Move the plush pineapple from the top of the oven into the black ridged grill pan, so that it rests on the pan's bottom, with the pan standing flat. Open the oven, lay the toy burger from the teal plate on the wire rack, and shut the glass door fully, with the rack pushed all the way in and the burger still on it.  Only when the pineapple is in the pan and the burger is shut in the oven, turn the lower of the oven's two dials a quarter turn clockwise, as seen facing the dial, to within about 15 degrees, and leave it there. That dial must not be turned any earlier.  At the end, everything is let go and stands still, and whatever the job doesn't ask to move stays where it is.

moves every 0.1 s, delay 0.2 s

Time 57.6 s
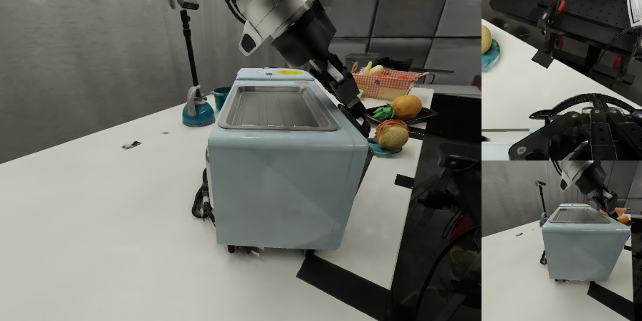C530 R548533340567574493492498400000e600413333

R548536498505499529500
R544539498505499529500
R537541499505499528500
R532541499505500527500
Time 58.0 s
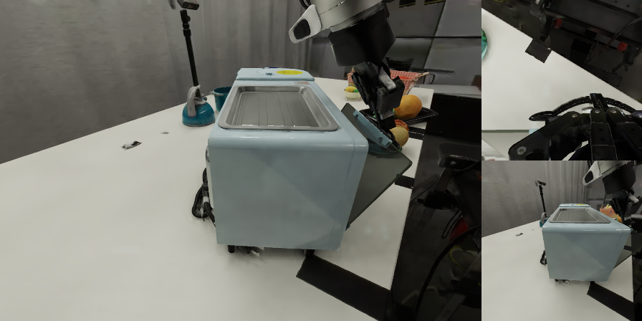C530 R562540339544590494492498400000e618401319

R526541500504500524500
R522540500504500522500
R519541501503499520500
R517542500502500518500
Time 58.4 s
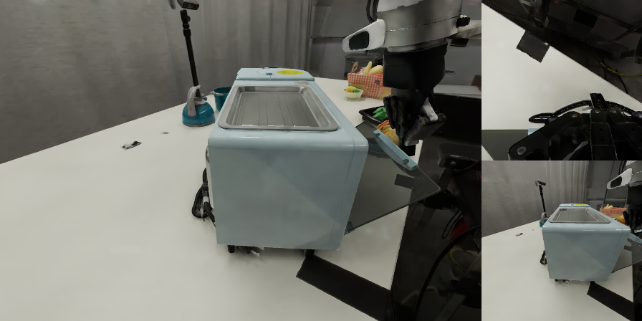C530 R572553339521598497492499400000e626398311

R520532498500499511500
R521524494498501505500
R516514491497502502500
R509506493499502500500
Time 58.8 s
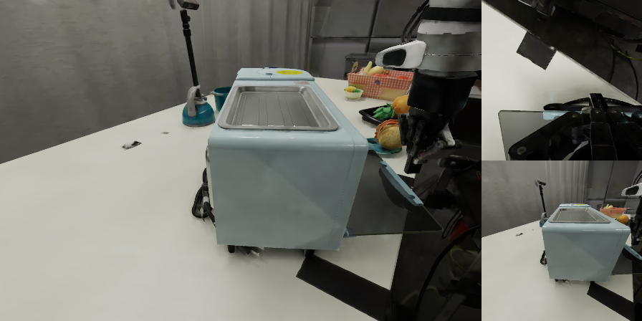C530 R579562340508600501494502400000e624399317

R503502494
R500501496
R500501496
R500501496
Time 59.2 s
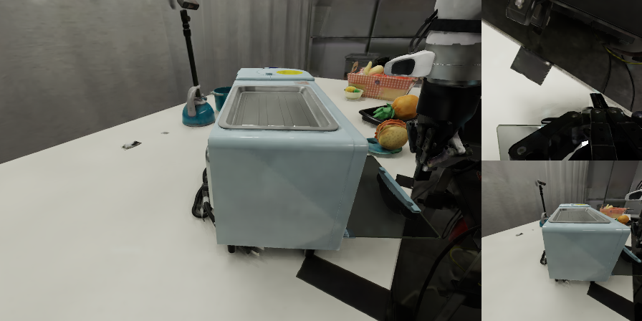C530 R582565339508600499493500400000e623399320

R500501496
R500501496
R500501497
R499500498
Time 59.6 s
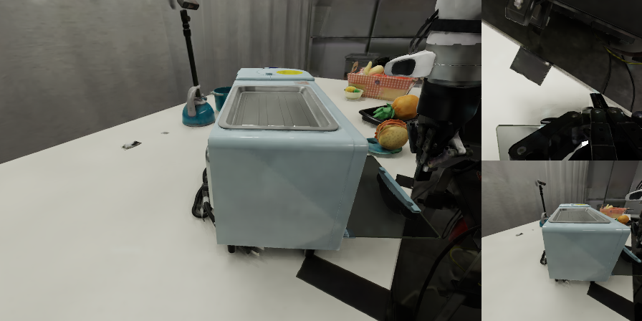C530 R582565339508600499493500400000e623399320

hold
hold
hold
hold
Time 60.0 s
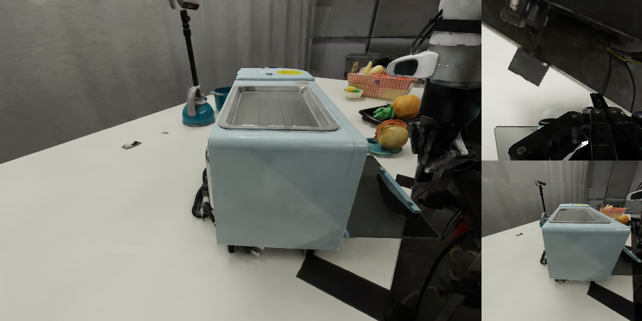C530 R582565338508600500492500400000e623399320

hold
hold
R502494508
R504488516499500499500
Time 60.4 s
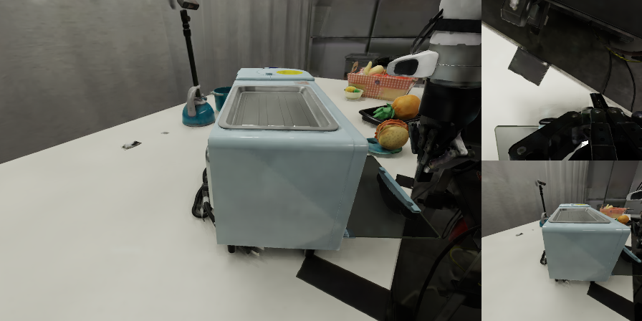C530 R582565338507600500492500400000e624399320

R509473536500500496500
R515461551500499494500
R516457557502505494540
R516459556504511495540
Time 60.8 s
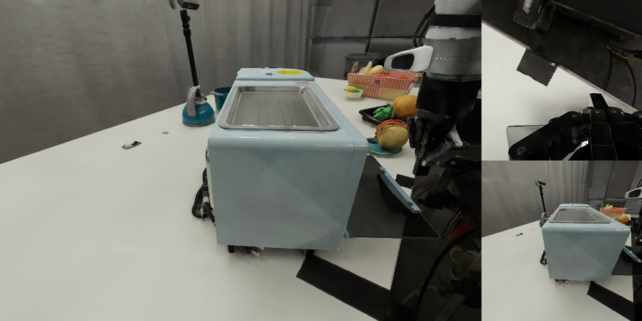C530 R583562343508600499490499401000e625398317

R515471545505520497540
R515482535506527499540
R514491528507534500540
R513495525508536500540
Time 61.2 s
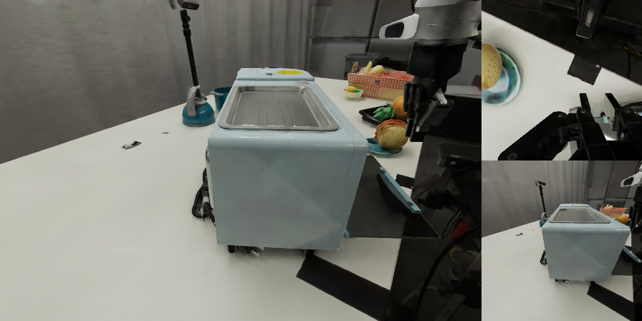C530 R587552359511599503476505403026e632397309

R511496525509537501540
R509496527509538503538
R508496528510538504529
R509497528510538505520
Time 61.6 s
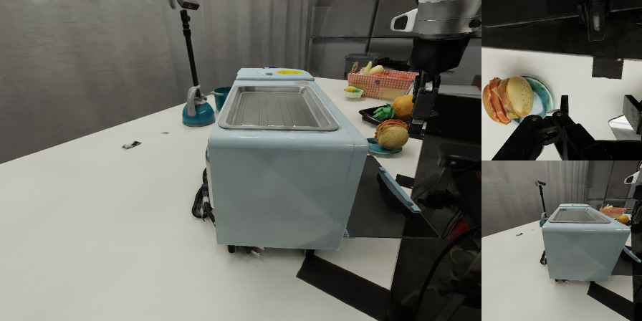C530 R592551367511599506443512419063e632397308

R509497528510538505510
R509498527509538506500
R508499527509538507500
R508499527508538508500
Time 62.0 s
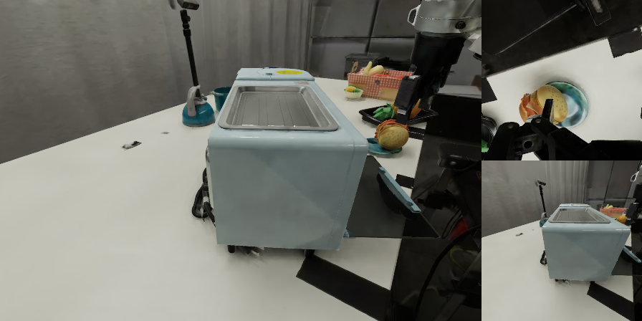C530 R595550375510599512415515449088e631397309

R507500526508537508500
R507501526507537509500
R505501526507536509500
R504501526506534510500
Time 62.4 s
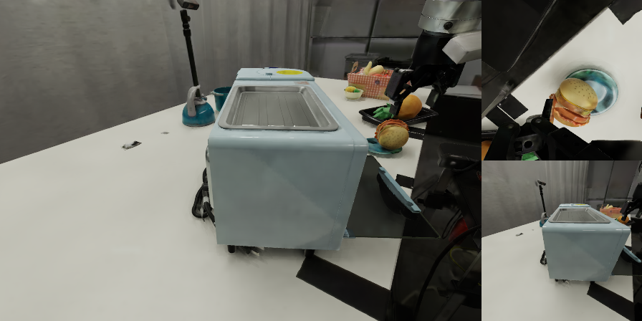C530 R599549383509598519402511487088e629397310

R500500522505527508500
R498500517503520507500
R495500512501511504500
R494500508500506503500
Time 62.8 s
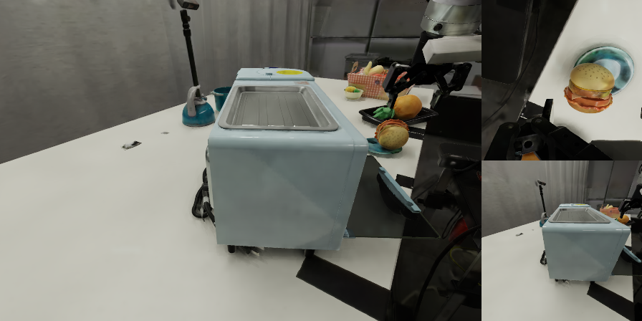C530 R602550388508597523402504517088e628397313

R493499506
R494499505
R494499505
R494499505
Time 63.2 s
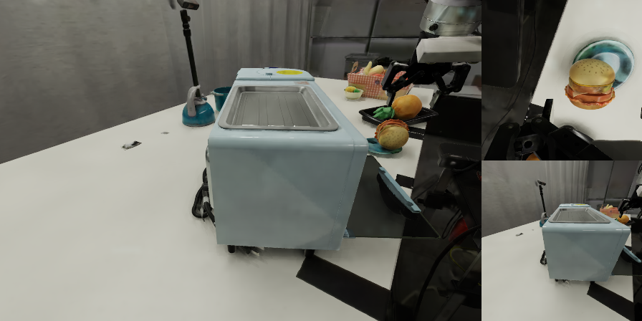C530 R603550390507597523404501527088e628398315

R495500504
R497500502
hold
hold
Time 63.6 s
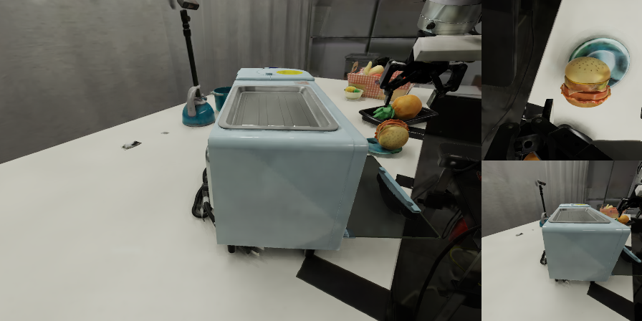C530 R601549391506597523404500527088e629398316

hold
R502500500
R502500500
hold
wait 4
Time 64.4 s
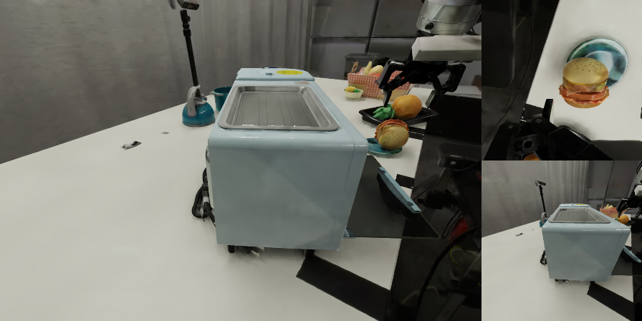C530 R601550391506597523404499527088e629398317

hold
hold
R500508502
R501517504501501500500
R502536509500503501500e568521591
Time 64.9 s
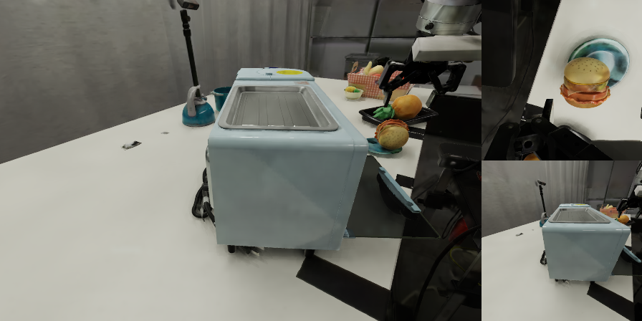C530 R601550391507597523404500527088e630398318

R500553514499505503500e586537616
R496561519499505505500e589548623
R493568521498505507500e584559622
R490566518497504507500e569561606
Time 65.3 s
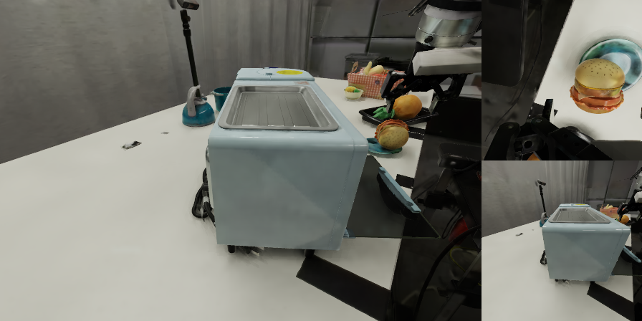C530 R605555392512596525404505526088e636400328

R486560509495503507500
R482544500494502507500
R483527497496501505500
R486513496498501503500
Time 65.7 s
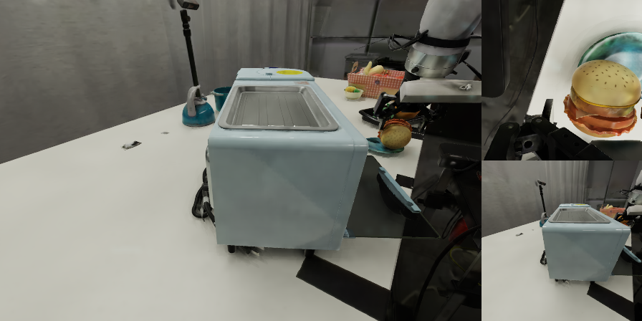C530 R607570398510596526404503529088e654411353

R488505496
R490500495
R491499495
R493499494499500502460
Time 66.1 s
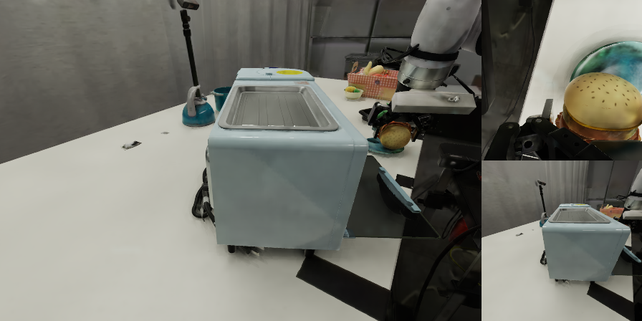C530 R605575399509597524405501530088e658418360

R494499494499500502460
R494499494499500502460
R495500494499500502460
R495500493499500502460
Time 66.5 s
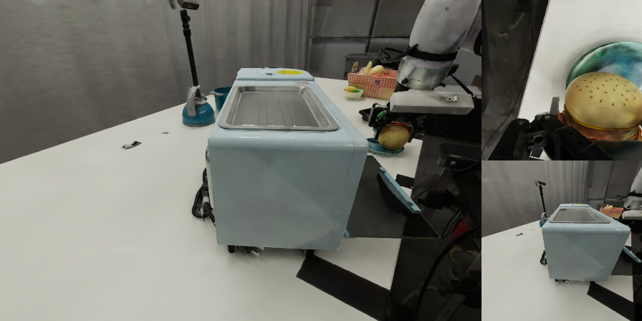C530 R604575399509597524405501530075e657418360

R496500494499499502460
R497500494499499501460
R499500496
R501500497
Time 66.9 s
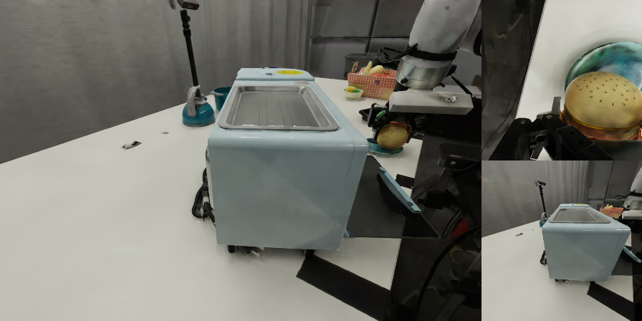C530 R603575398508597524405500530074e657418360

R501500498
R502500498
R502500499
R502500499
R502500499
R502500500
R502500500
R502500500
hold
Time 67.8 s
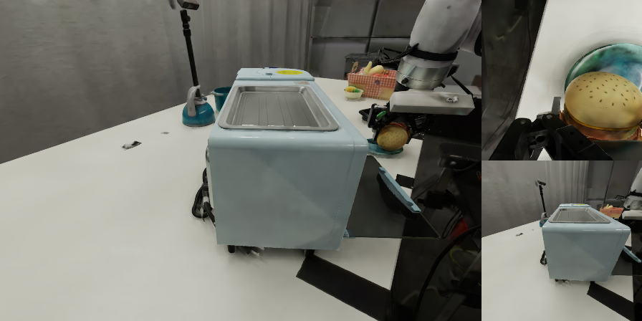C530 R602575397507597523404500529074e657417359

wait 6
R501489501
R501478501
R501451502
R500426504
R499412503501500501490
R502409499503501502490e395442339
R498424489501505508490e413457351
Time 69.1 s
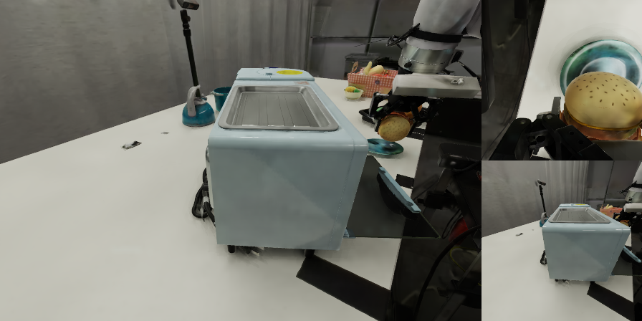C530 R600565396504598518405498531074e653410351

R489432482500509516490e439470364
R474437477497515528490e467478382
R460439471495520538490e491483397
R448443462491524548490e510487411
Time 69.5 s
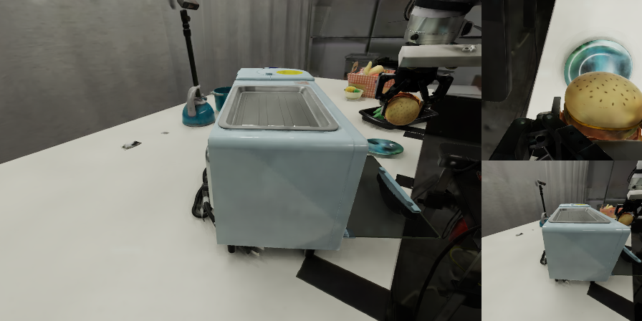C530 R601555393506599513406501534074e638400331

R436448451487527555490e523489425
R426455439482529562490e530491440
R418462428477531566490e533493454
R409469418471531570490e530495470
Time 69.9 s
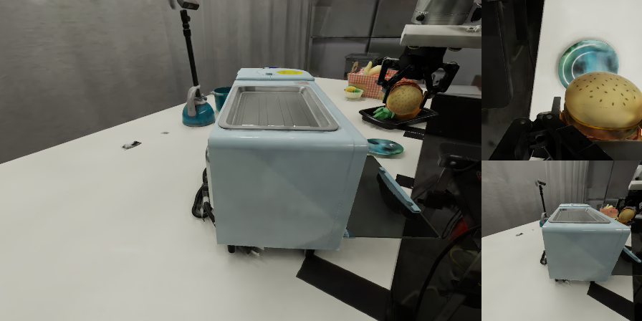C530 R599548393497599511411493545074e632397318

R400474413467532573490e526497485
R392477413464531574490e517499503
R387478417463531574490e507501521
R387479427462530571490e493506541
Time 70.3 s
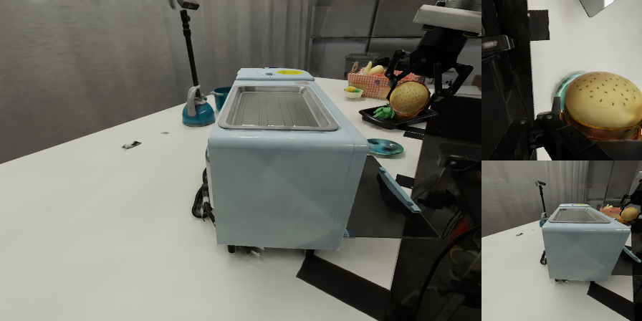C530 R594546382473596499425480563073e635396312

R394481439463528565490e479512561
R408488454464524556490e465521582
R429500468466519544490
R448513476470512533490
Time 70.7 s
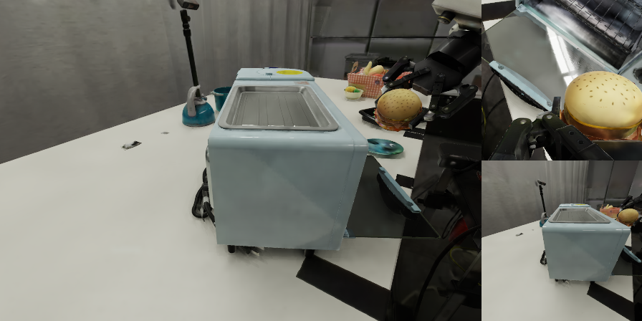C530 R570542358425564482457474587073e636397317

R454518480472508528490
R463518489479505522490
R470516496484504517490
R478512503491503511490
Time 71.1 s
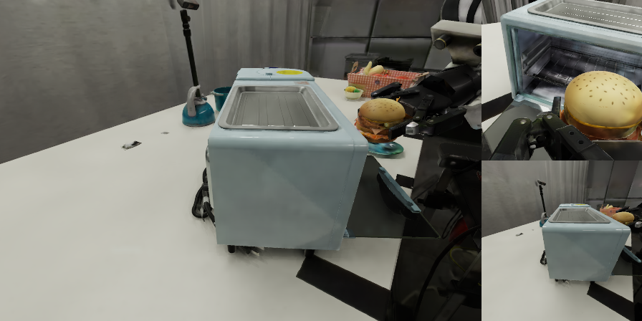C530 R556541346407528477474493596073e626404338

R483506507496503508490
R485500508499503506490
R487496508500503506490
R488495507500503505490
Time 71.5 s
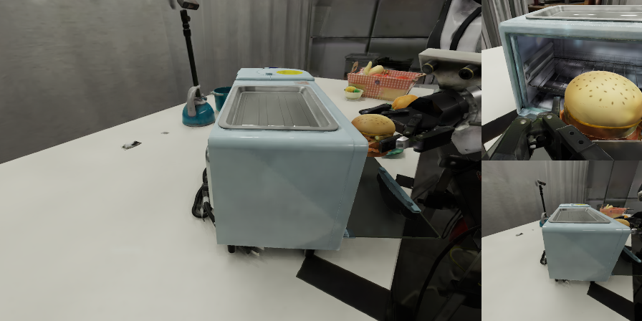C530 R552546344405519476476501597073e619413351

R488495507500503505490
R491498505500502504490
R494500503
R497502502
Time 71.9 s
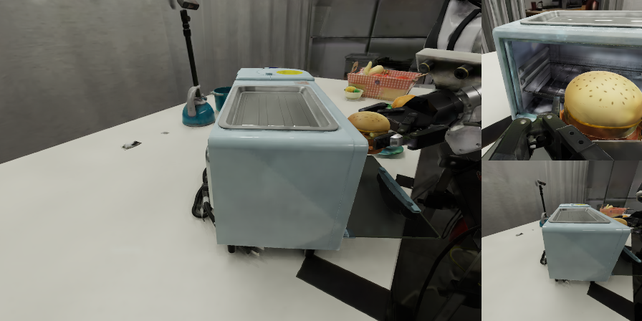C530 R550544346404516477477501597073e619414352

R499502501
hold
hold
hold
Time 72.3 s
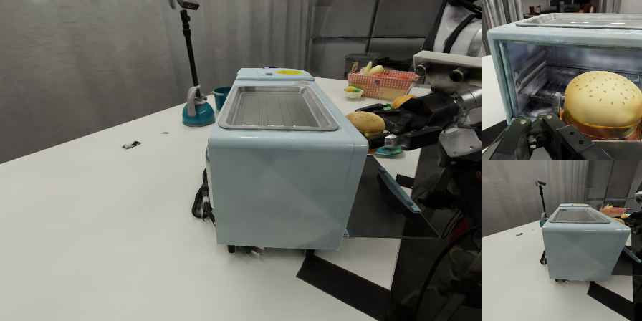C530 R549545346403514478478500598073e618416353

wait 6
R493499498
R486499496
R469500492
R455502488
R445505485
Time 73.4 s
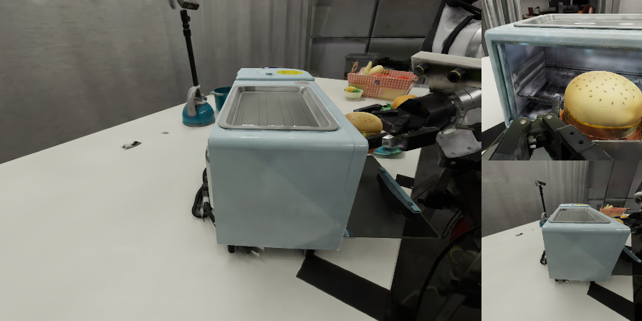C530 R547545346403513479479500598073e617416353

R440509482500497497490
R445512484500497497490
R452514487499498496490
R461515491498499496490
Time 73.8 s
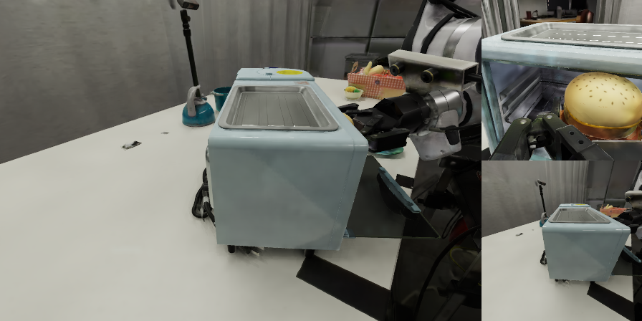C530 R532543343403511480479498598073e612416350

R465513493497500497490
R473514495497499497490
R479515495497499496490
R487516497497499496490
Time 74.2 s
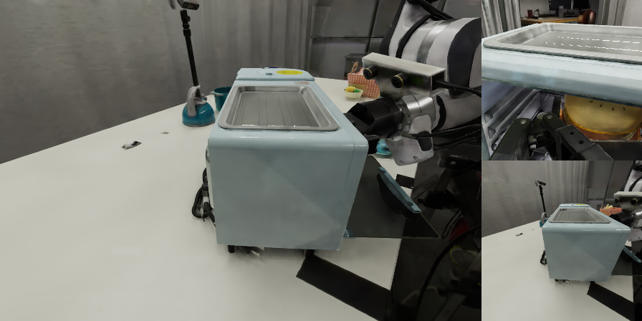C530 R521544340403511479479497598073e607418349

R492516498498500496490
R496514498498500496490
R497513498498500496490
R497512498498499496490
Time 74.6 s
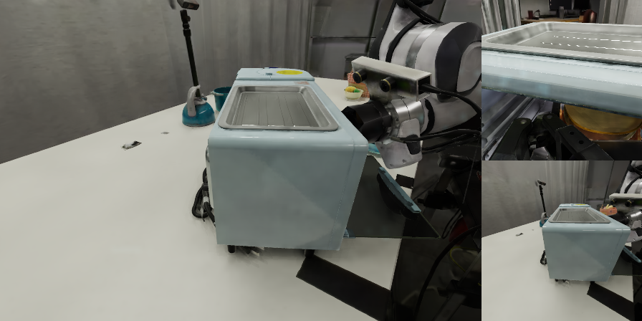C530 R517545339403511479478498598073e605419349

R497511498498499496490
R497511498498499496515
R497509498498499497515
R498506498499500498515
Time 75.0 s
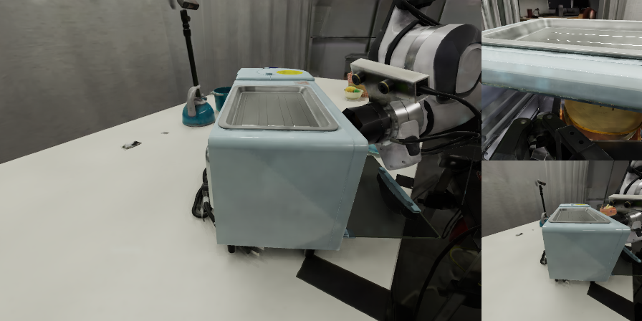C530 R517546340403512479479498598073e605420350

R499504499499500499509
R501502500
hold
R502500502
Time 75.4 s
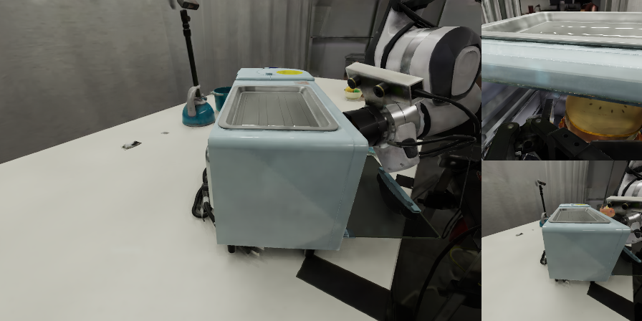C530 R516548339403514478478500598088e603421350

R501499502
R501499502
hold
hold
hold
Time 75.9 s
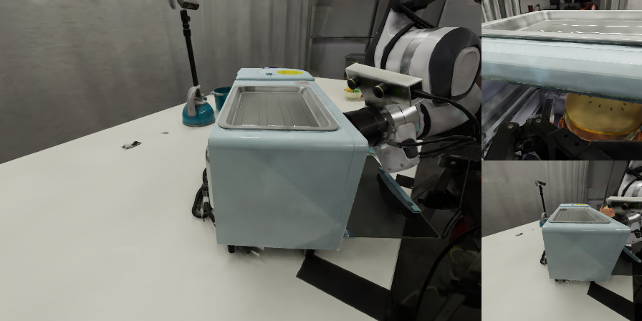C530 R516548339403514478478501598088e603421350

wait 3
R508499501
R516498503
R534498506
R550496508
R562492510
R568487512
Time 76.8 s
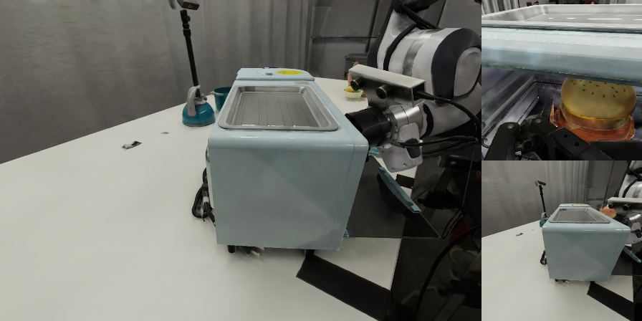C530 R520550341404516478478501598088e604421351

R566485510501500503500
R562484508501500504500
R547484503502500504500
R535485499502500504500
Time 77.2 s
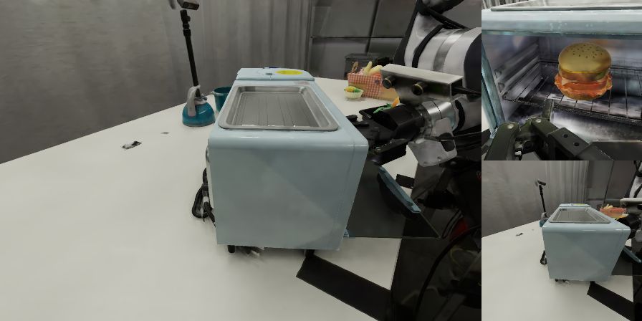C530 R536551345404517478478503598088e610420354

R520486495502499504500
R510487493502498504500
R505487492502498504500
R504488493502498504500
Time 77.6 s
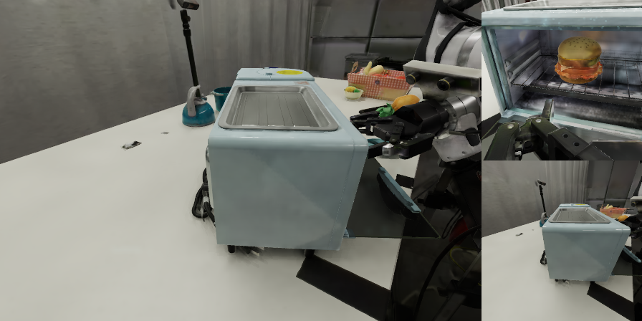C530 R548550348404517479479503598088e616418356

R504488493502499504500
R504489493502499504500
R504490495502500503500
R503493498
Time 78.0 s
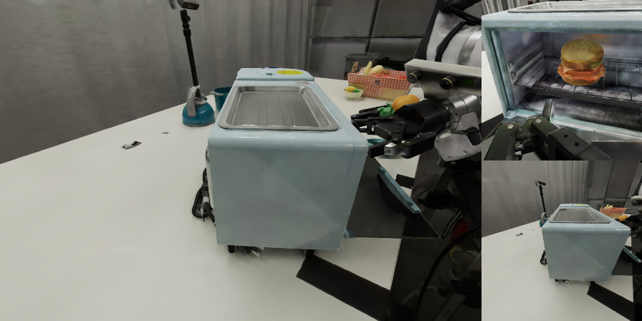C530 R548549347404516478478502598088e616418355

R502496500
R501498500
hold
hold
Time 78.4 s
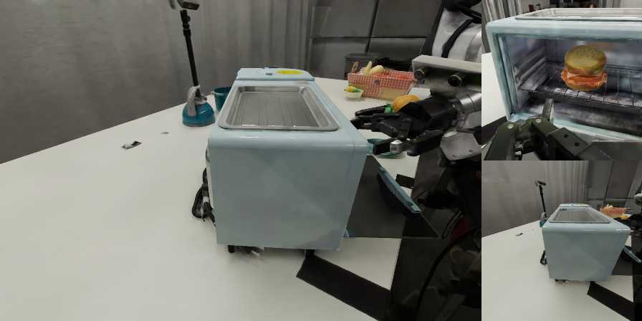C530 R549547346403514479478500598088e617417355

hold
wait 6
R508503506501498497460
R518505512502497494460
R541510528505493487460
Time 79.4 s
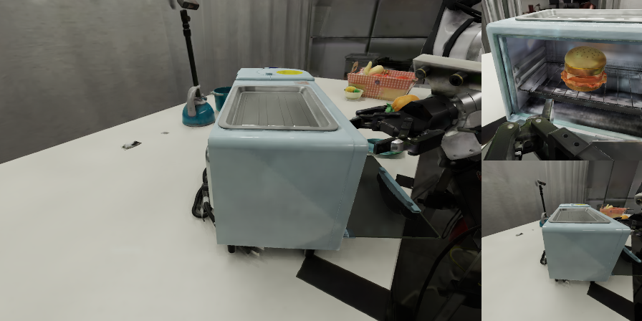C530 R550546346403514478478500598087e618416354

R561514543507491480460
R574515555508489476460
R578513560508488475460
R567520553506489478460
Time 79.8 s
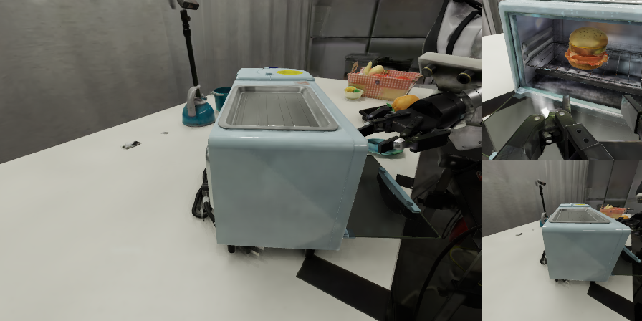C530 R561550351408525471470498595050e621414353

R556529544504491480465
R535545528502494486475
R520558515500496490485
R508563506498498494494
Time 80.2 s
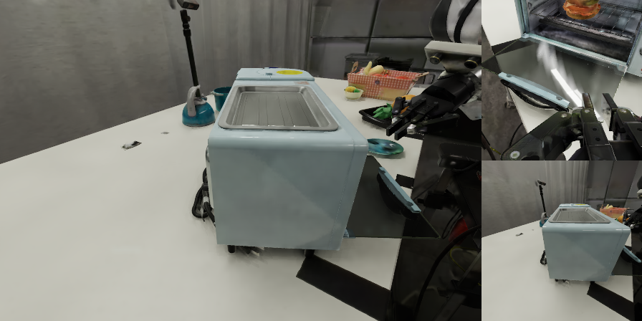C530 R580554365417543465460497592016e628410351

R503565502499498496500
R495554502500499497500
R489543503e489532528
R483528503e491520516
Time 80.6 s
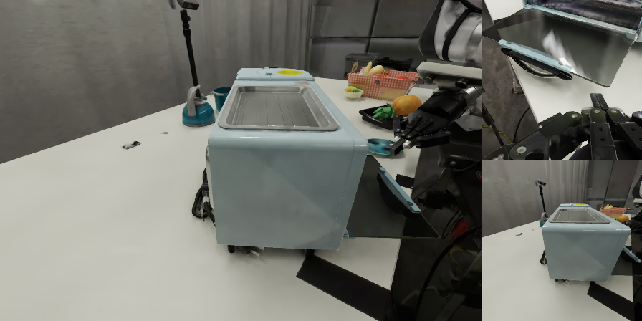C530 R585567366421548462456500590000e625419360

R479517504
R478510503502502498500
R477508502502502498500
R477508501502502497500
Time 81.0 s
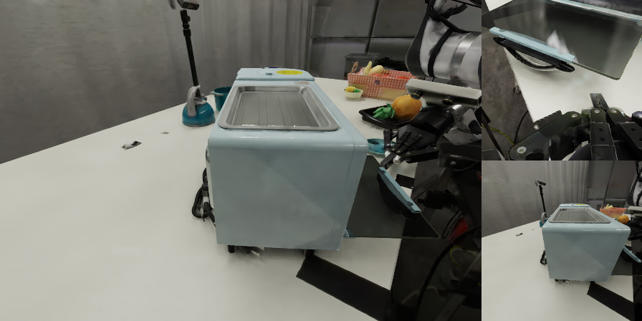C530 R580574364422548460455501589000e622425365

R477507499502502497500
R477507498502501497500
R477505498501501497500
R484498501501501497500
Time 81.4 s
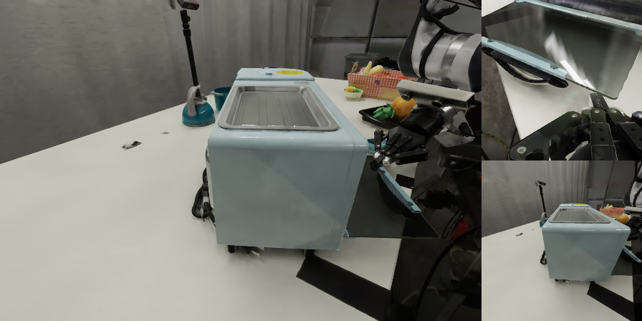C530 R573574363421547461456500590000e620425365

R491492504501502496500
R493479507501503496500
R493468508501503496500
R488457507501503496500
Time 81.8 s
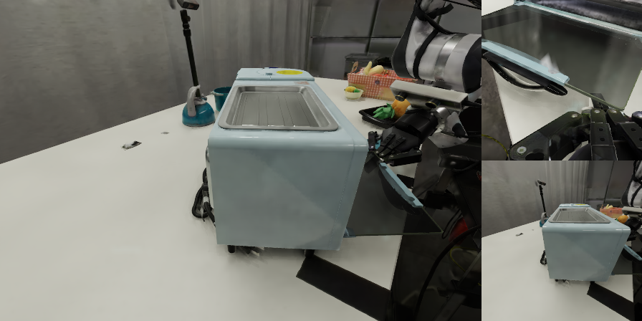C530 R570573362421547460454499589000e619424363

R484449506501502496500
R477447504500501496500
R473448502500501496500
R470455500500500496500
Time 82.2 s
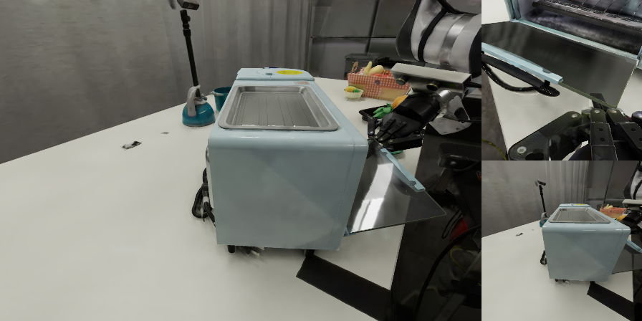C530 R567563364420547462456499590000e621417356

R470463499500500496500
R476475499500501495500
R482484499499502495500
R490493500499502495500
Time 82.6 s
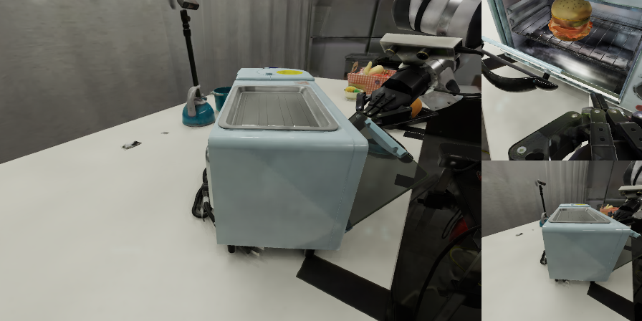C530 R558549365421547461455498589000e623408345

R496499501499503496500
R499502501499503496500
R500503501500503496500
R499502502500503496500
